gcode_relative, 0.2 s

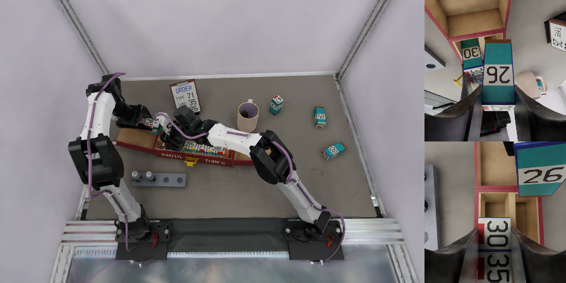R 330 229 90, 14 82 -55, 99 -17 -1, 36. L 373 292 166, 16 -25 -95, 96 -18 21, 36. Camera -157 10 965, 49 4 -87, 0 -100 -5

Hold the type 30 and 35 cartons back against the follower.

T1 G91 G1 X-0.8 Y-4.8 Z0.5 A0.0 B0.0 C0.0 S24.0
T2 G91 G1 X-8.7 Y-11.1 Z2.8 A0.0 B-0.1 C0.0 S23.8
